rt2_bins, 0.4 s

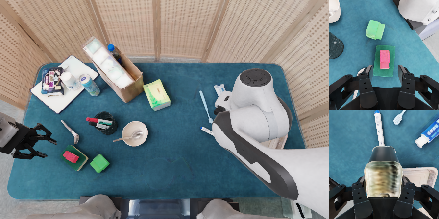R 339 -293 169, -15 -22 -96, 83 -56 0, 54. L 238 442 153, -21 -41 -88, -89 45 1, 46. Camera 151 -4 855, 36 0 -93, 4 -100 2

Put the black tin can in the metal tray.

0 97 50 115 128 128 106 214 128 128 128 128 128 128 118
